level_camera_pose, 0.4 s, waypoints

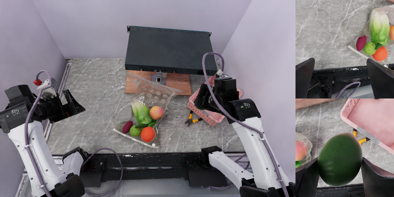R 271 621 355, -1 74 67, 96 19 -20, 65. L -301 595 291, 26 72 64, 89 -43 12, 88. Camera 855, 2 86 52, 100 -2 0
R568655339499574567596519480065 L425649323526572564589457512088

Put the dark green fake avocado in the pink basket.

R588670355481560577586548483026
